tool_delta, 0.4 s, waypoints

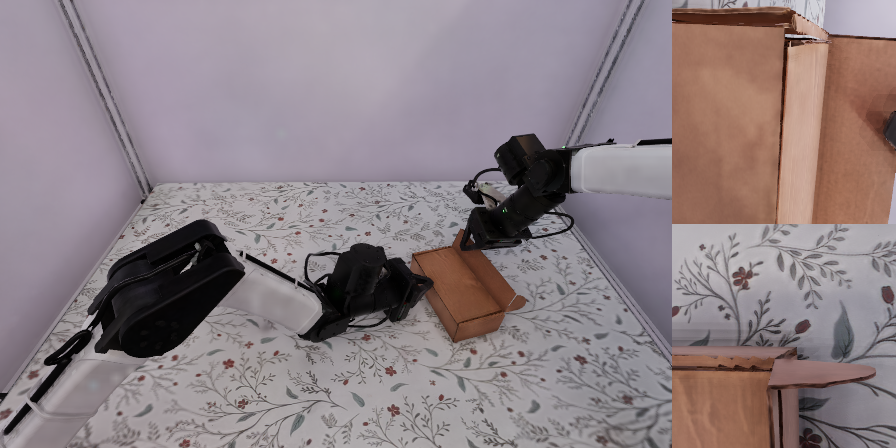R 264 484 508, -30 90 30, 94 23 26, 40. L 166 521 445, 86 26 44, 23 -97 12, 0. Camera 578, -1 64 77, 100 2 0

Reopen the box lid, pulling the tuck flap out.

R497500507499500500501 L499494500504499499500
